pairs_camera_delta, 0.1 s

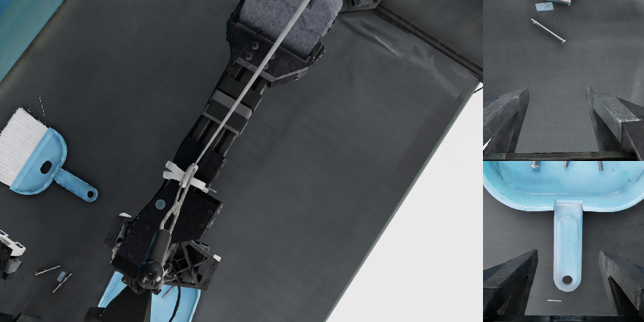R -107 130 636, -1 12 99, -91 -41 5, 45. L -346 171 599, -1 12 99, -56 82 -10, 43. Camera 713, 0 -11 -99

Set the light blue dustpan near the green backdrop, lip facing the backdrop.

R: position x=-1 y=+2 z=+24 rotation rx=+0.3 ry=+0.3 rz=+0.4 grip=+1 | L: position x=+0 y=+0 z=+0 grip=+1
